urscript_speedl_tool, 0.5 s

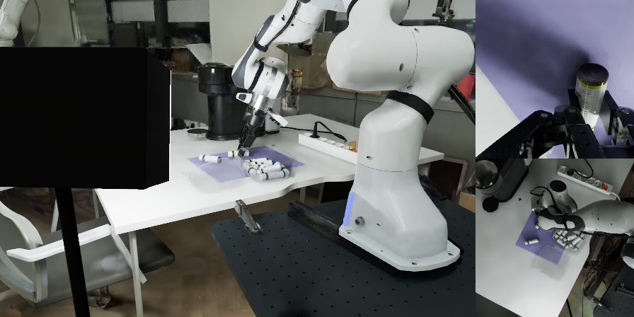R 10 424 1324, -37 93 -7, 18 0 -98, 23. Camera 444, 0 32 95, 100 0 0

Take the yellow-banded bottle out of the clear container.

speedl(in_tool([0.000, -0.002, -0.001, 0.00, 0.00, 0.00]), a=5)
rq_move(115)
